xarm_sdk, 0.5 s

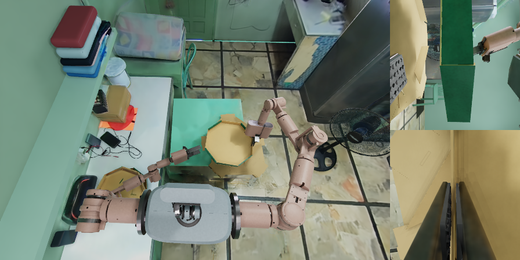R 443 -396 196, -35 4 -94, 14 99 0, 3. L 393 -31 183, 41 -91 -1, -2 -2 100, 81. Camera -15 -29 1345, 43 2 -90, 3 -100 0
right.set_servo_cartesian([442.7, -396.1, 196.3, -179.8, -20.5, 172.1])
right.set_gripper_position(27)
left.set_servo_cartesian([393.4, -31.3, 182.6, 90.8, -1.4, 24.0])
left.set_gripper_position(843)

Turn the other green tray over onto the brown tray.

right.set_servo_cartesian([442.6, -396.1, 196.2, -179.8, -20.5, 172.1])
right.set_gripper_position(0)
left.set_servo_cartesian([396.6, -28.9, 187.4, 89.8, 0.0, 23.7])
left.set_gripper_position(827)
